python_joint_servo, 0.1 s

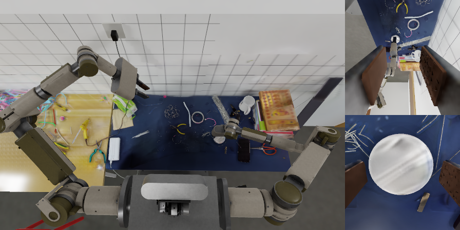R joints -31 42 -113 -119 -77 -112, 368 -308 48, 0 0 -100, 0 -100 0, 83. L joints -31 52 -95 -132 79 -151, 441 131 524, 0 -53 -85, 100 0 0, 36. Camera 42 -3 1260, 37 1 -93, 1 -100 -1
right.servo_j([-0.544, 0.729, -1.977, -2.077, -1.347, -1.953])
right.gripper.move(0.083)
left.servo_j([-0.541, 0.907, -1.650, -2.310, 1.371, -2.638])
left.gripper.move(0.036)

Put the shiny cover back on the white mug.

right.servo_j([-0.554, 0.731, -1.968, -2.084, -1.338, -1.965])
right.gripper.move(0.084)
